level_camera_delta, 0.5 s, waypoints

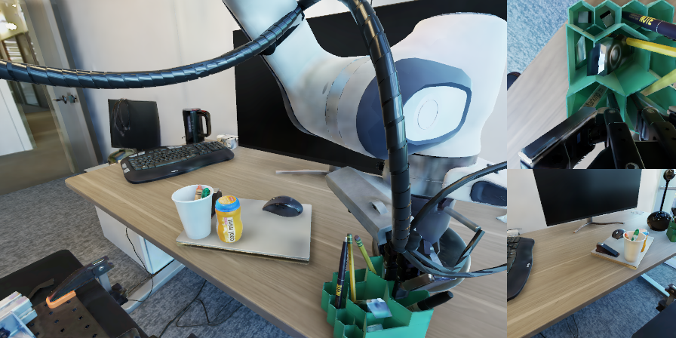R 204 307 278, 0 100 0, -12 0 99, 17. Camera 383, -1 37 93, 100 3 0

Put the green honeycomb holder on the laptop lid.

R498499500501499500483
